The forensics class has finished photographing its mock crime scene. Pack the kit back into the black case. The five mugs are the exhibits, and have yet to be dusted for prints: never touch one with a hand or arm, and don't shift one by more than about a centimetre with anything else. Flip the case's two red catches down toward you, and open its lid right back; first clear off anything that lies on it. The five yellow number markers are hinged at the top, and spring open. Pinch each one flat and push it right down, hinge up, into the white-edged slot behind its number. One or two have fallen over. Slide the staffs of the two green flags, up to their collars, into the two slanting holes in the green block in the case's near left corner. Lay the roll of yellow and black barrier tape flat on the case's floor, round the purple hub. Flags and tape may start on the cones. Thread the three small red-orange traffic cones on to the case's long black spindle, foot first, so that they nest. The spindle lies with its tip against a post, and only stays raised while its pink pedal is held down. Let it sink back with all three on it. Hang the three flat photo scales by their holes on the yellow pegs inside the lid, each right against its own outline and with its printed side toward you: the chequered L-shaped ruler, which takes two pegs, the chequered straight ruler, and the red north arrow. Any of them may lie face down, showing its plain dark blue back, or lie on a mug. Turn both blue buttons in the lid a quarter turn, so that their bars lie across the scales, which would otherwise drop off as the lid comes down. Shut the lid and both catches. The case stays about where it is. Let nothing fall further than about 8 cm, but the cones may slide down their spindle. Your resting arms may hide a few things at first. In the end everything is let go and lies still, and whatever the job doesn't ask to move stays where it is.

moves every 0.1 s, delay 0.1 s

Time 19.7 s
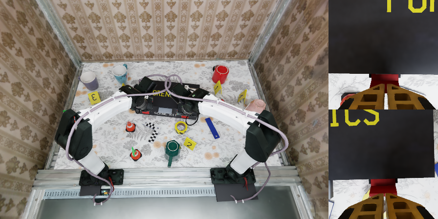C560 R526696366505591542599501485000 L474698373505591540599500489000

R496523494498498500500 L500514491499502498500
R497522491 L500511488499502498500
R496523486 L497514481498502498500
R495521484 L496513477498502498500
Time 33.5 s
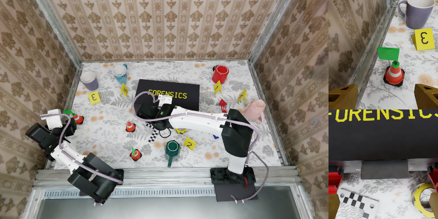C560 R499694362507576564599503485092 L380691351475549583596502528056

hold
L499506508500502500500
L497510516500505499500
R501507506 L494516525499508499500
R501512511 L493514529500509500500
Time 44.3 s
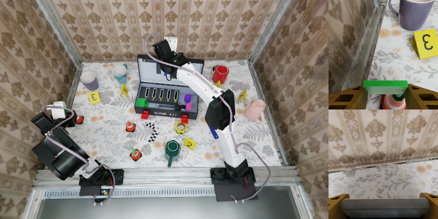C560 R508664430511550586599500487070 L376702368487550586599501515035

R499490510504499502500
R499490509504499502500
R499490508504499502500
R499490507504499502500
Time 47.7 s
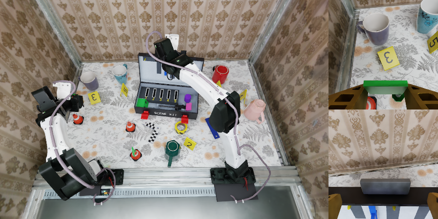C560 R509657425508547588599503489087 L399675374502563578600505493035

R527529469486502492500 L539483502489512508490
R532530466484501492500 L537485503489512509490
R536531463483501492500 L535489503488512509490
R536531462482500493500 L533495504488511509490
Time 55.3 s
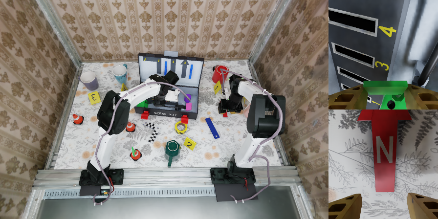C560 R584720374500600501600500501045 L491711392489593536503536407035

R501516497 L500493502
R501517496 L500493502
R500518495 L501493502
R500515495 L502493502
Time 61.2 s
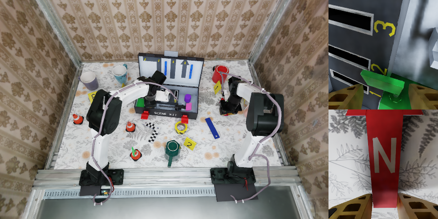C560 R584720376501600503600499500023 L479714394491593536504536407041

R496464487 L501498502
R488465482503498495490 L503488498
R480466478506496491490 L504478494
R474465478511496490490 L506465488
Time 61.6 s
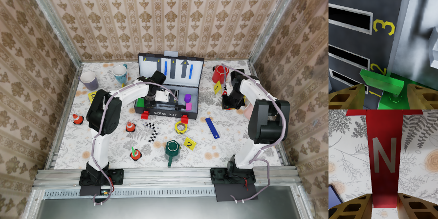C560 R581706376505599513600495502023 L478714394491593536504537407041

R475468478513496490490 L506453485501499499500
R478480486514499491490 L507447478500495496500
R478489496515500491490 L506449471499492494500
R483497502513501493490 L503463471497491495500
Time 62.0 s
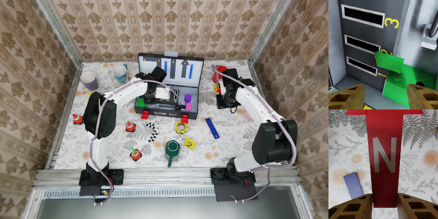C560 R571695372512595530599486507023 L480700391493592539507539408041

R479497514518502494490 L502471467496488494500
R476495522523502495490 L502475465495485492500
R481496519520502497490 L503482471495488493500
R479494524522502498490 L502487467494486491500
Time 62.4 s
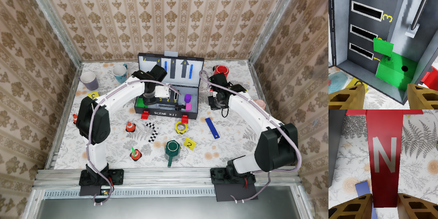C560 R562694375515589544598480507023 L480692384494592538518538410041

R477493529525503498490 L502493461493483490500
R481494525522503498490 L502499464493486492500
R475496527523502500490 L503504458492484491500
R475497532524503500490 L503508455491481489500
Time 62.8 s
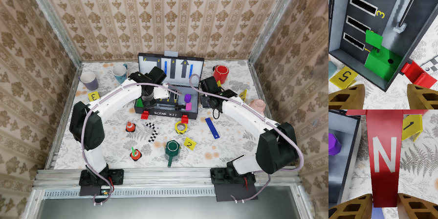C560 R556692381516579560597478503023 L479689376496593536533535412041

R480500526519503500490 L502508463492484491500
R477503527519502501490 L504508463492482490500
R477503529521503502490 L505511460492480489500
R472503532524503503490 L504517452491477488500
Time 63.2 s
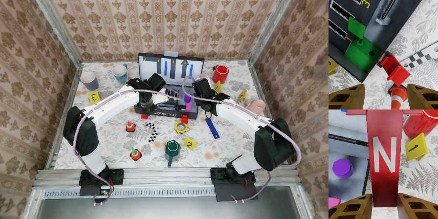C560 R548691388516567573598478499023 L478692365498595530549527417041

R468503533525503504490 L506518451492476487500
R469499533525503506490 L508518454493474486500
R469496533526504508490 L509518456493473486500
R480495523520504507490 L510513470494479489500
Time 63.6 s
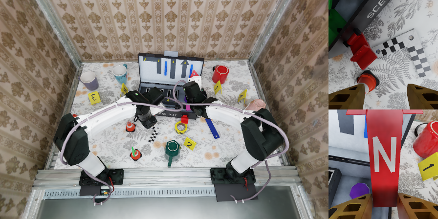C560 R538693397514552584598482495023 L477698350500597524567517428041

R479495522520504508490 L510512470494478490500
R478495523520504509490 L509514468493477490500
R482498518517503507490 L507512471494482492500
R480498520516502508490 L506510473494483493500
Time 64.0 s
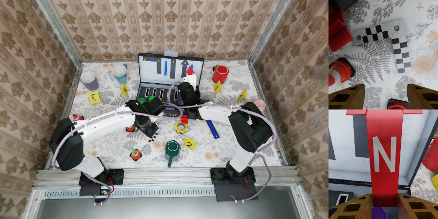C560 R532695403513541590599488491023 L478702341503598520580509441041

R480491521517502509490 L507508478495485493500
R479490523518502510490 L506510477495486494500
R483490517514502508490 L505507482495490496500
R488489516512501507490 L506504487496492496500
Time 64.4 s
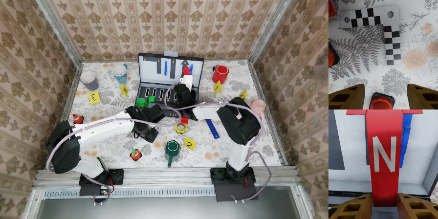C560 R527696408512533594599495489023 L479705336505598518587505451041

R492489516510501505490 L505503490496494497500
R493492517509501504490 L504504489497495497500
R495497516507501503490 L504504489497496498500
R496499514506501502490 L504503489497497498500
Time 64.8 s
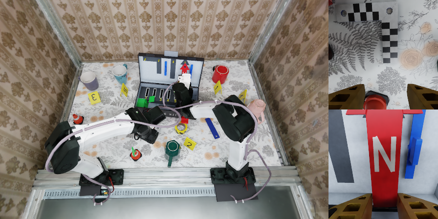C560 R525694411511528595599499489023 L479705335505598518589503455041

R498499513505500502490 L504502491497497498500
R500498514505500501490 L503502492497498498500
R501499514504500501490 L503502492497499499500
R500499511504500501490 L503502492497499499500
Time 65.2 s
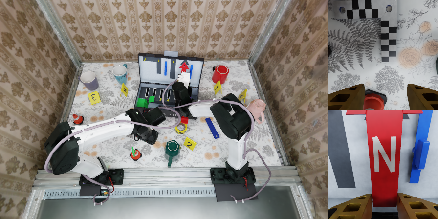C560 R525694414512527596599500487023 L479705335506598518590503456041

R498500508503499501490 L504502493497499499500
R497500506503499501490 L503502494497499499500
R497500506503499501490 L501502496
R497501505503499500490 L500502497
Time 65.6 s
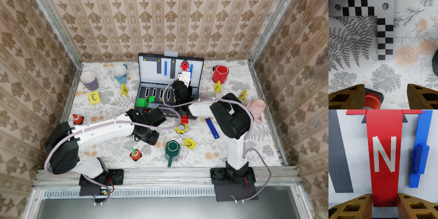C560 R525693415512526596599501487023 L480705333507599516590501457041

R497502505503499500490 L500501498
R498501504 L499501499
R499498503
R499496502
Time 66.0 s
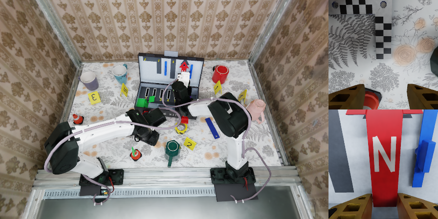C560 R524695416512525596599500487023 L480705333507599515590500457041

R499497501
R499499501
hold
hold
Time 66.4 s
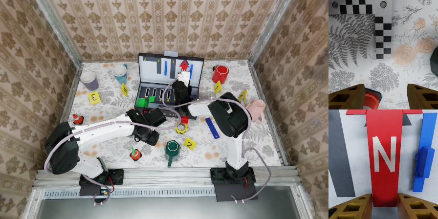C560 R524693416512523597599502488023 L480705333507599515590500457041

hold
R501502499
R502504501
R502506503
R503506504
R502505504
R501502504
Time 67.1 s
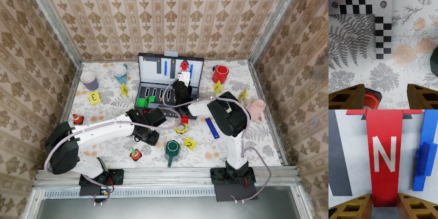C560 R525696417512525596599501488023 L480705333507599515590500457041

R500499503
R499499501
hold
hold
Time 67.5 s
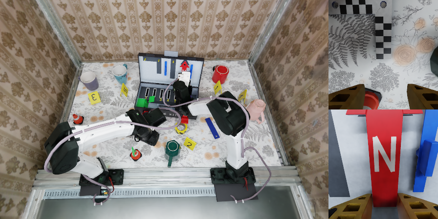C560 R525696418512524596599501488023 L480705333507599515590500457041

hold
hold
R500500502
R500500503
R500501504
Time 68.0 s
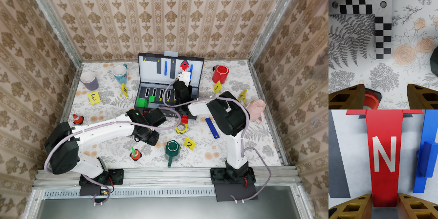C560 R525696418511524596599501488023 L480705333507599515590500457041

R501500504
R502500504
R502500503
R501500502
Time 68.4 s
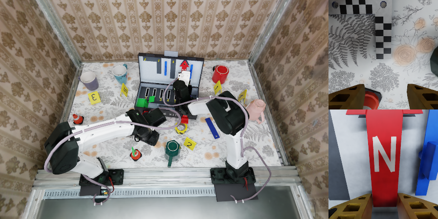C560 R525696419512524596599501488023 L480705333507599515590500457041

hold
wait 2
L501513503
L501525505
L503533507500501500500
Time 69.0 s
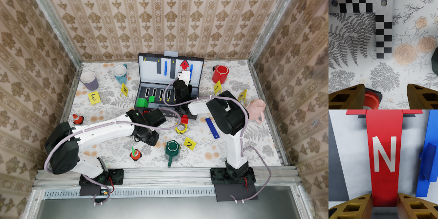C560 R525696419511524596599501488023 L479709332506599514590501457041

L506531510
L510524513503501496500
L510514512503501496500
R501501503 L510512511503501496500
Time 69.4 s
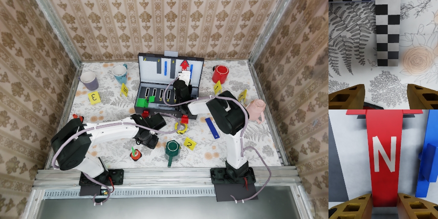C560 R525696419512524596599501488023 L479718333504599513590502456041

R501501505 L508511510502501497500
R501501506 L506513509
R501500506499500500490 L505512508
R500500504 L505509507
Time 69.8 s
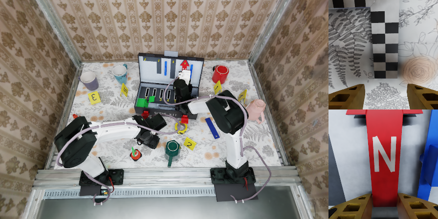C560 R526696421512524596599501488023 L480721334505599514589502455041

R500500504 L505508506
R500500504 L504509506
R500500505498500500490 L504510506
R501500503 L503507506
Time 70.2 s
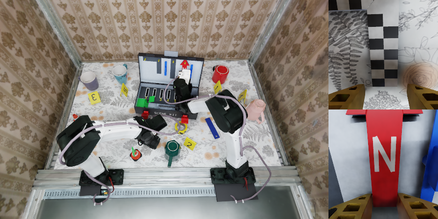C560 R526697422512524596599501487023 L480724335505599514589502455041

R501499502 L504504505
L504502505
L504502505
L504502505
L503502505
L504502505
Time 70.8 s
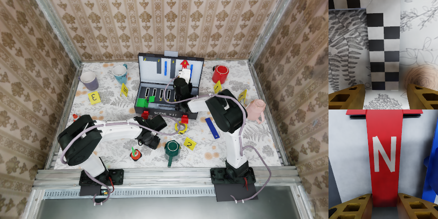C560 R526697423512525596599501487023 L480724335505599514589501455041

L504502505
L504502505
L503502505
L503502505
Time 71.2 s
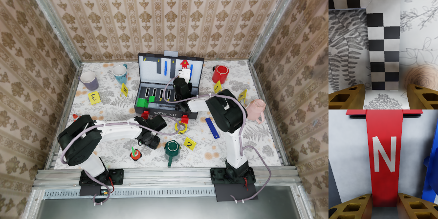C560 R526697423512525596599501487023 L480724335505599514589501455041

L504502505
L504502505
R500499499499500500514 L503502505501499498476
R500499499500500500506 L503502505501499498476
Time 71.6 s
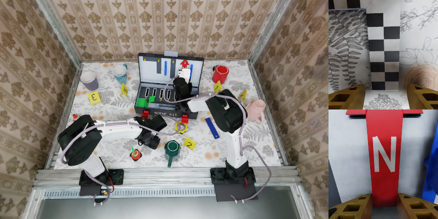C560 R526697423512526596599501487026 L481724335506599514589501455030

L503502505501499499488
R503499499 L502502503501500499492
R502499499 L502502503501500499492
R502499499 L502502503501500499492
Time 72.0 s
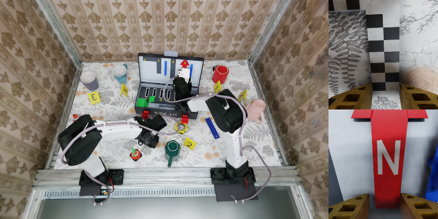C560 R525697423511526596599501488029 L481724336507599515589501455025

R502499499 L501502502
R502499499 L500502501
R502499499 L500502500
R502499499 L499502499
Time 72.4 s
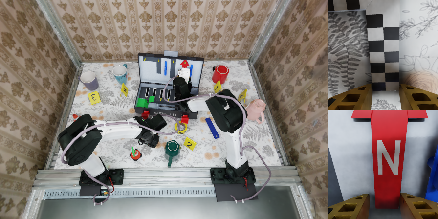C560 R525697423511526596599501488029 L482724336508599515589500455025

R502499499 L499502499
R502499499 L499502499
R502499499 L499502499
R502499499 L499502499
R502500499 L499502499
L499502499
L499502499
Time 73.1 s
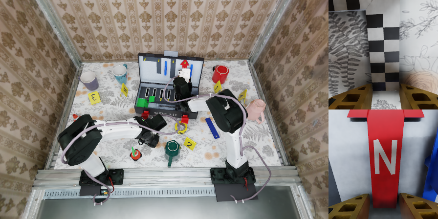C560 R526697423512526596599501488029 L482724336508599515589500455025

L499502499
L499502499
L499502499
L499502499
L499502499
L499502499
L499502499
